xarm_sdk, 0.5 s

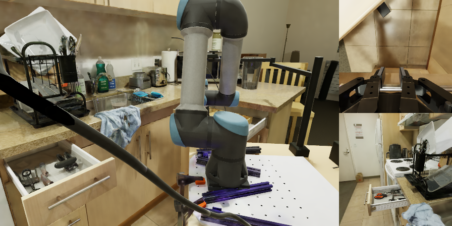R 48 -457 -99, -13 -16 -98, 80 -60 -1, 26. Camera 150 680 370, 8 -95 -31, -100 -9 0
arm.set_servo_cartesian([47.8, -456.7, -99.3, -179.6, 11.9, 53.4])
arm.set_gripper_position(257)

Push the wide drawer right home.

arm.set_servo_cartesian([-17.8, -544.3, -95.5, -179.9, 13.0, 52.9])
arm.set_gripper_position(256)
